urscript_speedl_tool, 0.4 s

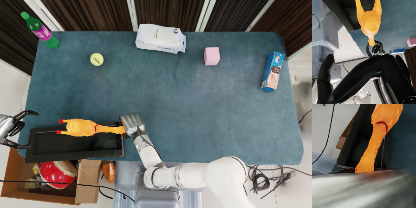R -162 780 79, -67 69 -27, -30 8 95, 24, tips -15 96 116, -31 118 140, -31 76 88, -43 82 70, -59 83 59. L -457 632 66, 76 65 -3, 18 -16 97, 104, tips 31 65 137, 45 159 139, 41 79 87, 54 82 72, 65 80 56. Camera 899, -2 97 25, 100 2 0

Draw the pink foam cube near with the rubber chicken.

speedl(in_tool([-0.078, -0.019, -0.085, -0.17, 0.01, 0.15]), a=5) # right
rq_move(255) # right
set_thumb([0.000, 0.000, 0.000]) # right
set_index([0.000, 0.000, 0.000]) # right
set_middle([0.000, 0.000, 0.000]) # right
set_ring([0.000, 0.000, 0.000]) # right
set_little([0.000, 0.000, 0.000]) # right
speedl(in_tool([0.000, 0.000, 0.000, 0.00, 0.00, 0.00]), a=5) # left
rq_move(0) # left
set_thumb([0.000, 0.000, 0.000]) # left
set_index([0.000, 0.000, 0.000]) # left
set_middle([0.000, 0.000, 0.000]) # left
set_ring([0.000, 0.000, 0.000]) # left
set_little([0.000, 0.000, 0.000]) # left
